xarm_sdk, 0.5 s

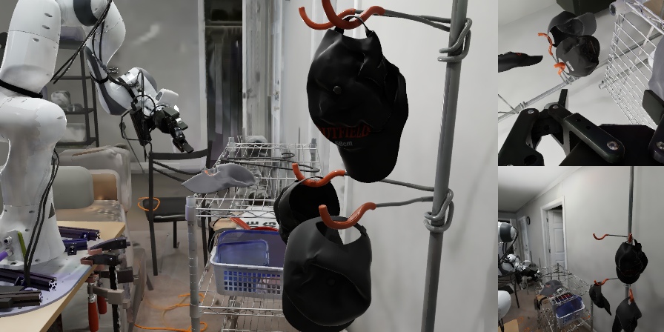R 341 340 151, 63 -70 -33, 10 50 -86, 87. Camera 575 -1095 417, -3 97 -23, 100 4 0
arm.set_servo_cartesian([340.9, 339.6, 150.8, -111.1, 22.5, -146.6])
arm.set_gripper_position(847)

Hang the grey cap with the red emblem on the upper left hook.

arm.set_servo_cartesian([304.8, 404.8, 116.2, -118.3, 16.1, -145.9])
arm.set_gripper_position(850)
